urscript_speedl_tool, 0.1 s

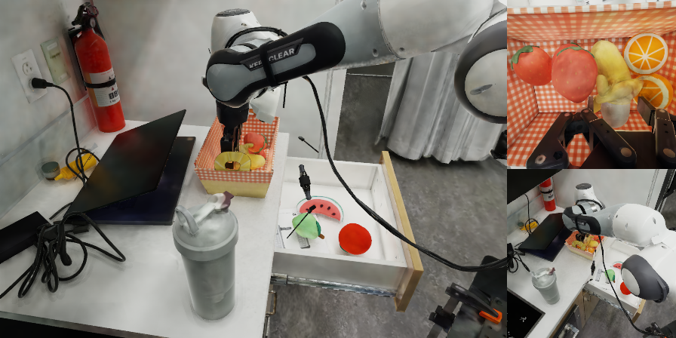R -50 491 720, -3 100 5, -15 4 -99, 64. Camera 551, 0 59 81, 100 -1 0

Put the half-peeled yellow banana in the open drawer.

speedl(in_tool([-0.006, -0.001, -0.001, 0.00, 0.00, 0.00]), a=5)
rq_move(185)
